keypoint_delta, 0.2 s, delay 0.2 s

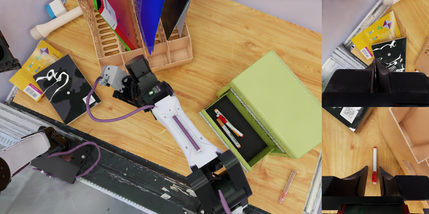R -112 713 161, -64 75 17, 29 3 96, 31. L -437 597 231, -16 91 39, 93 0 37, 0. Camera 749, 0 99 16, 100 0 0

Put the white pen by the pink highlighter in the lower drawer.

R498523502502502499506500507 L500500500500500501500500501
